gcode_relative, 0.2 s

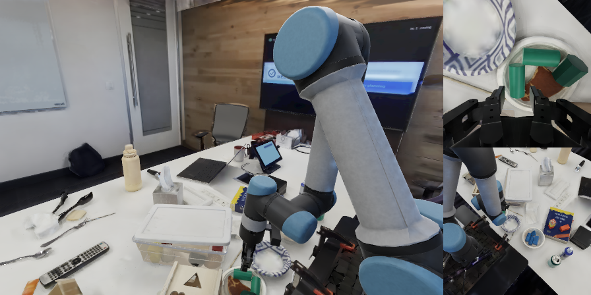R 373 85 82, 10 4 -99, -54 84 -2, 35. Camera 91 546 662, 62 -71 -34, -75 -66 3

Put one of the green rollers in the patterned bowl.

G91 G1 X-4.0 Y-2.1 Z-15.3 A-2.9 B0.8 C0.0 S35.0
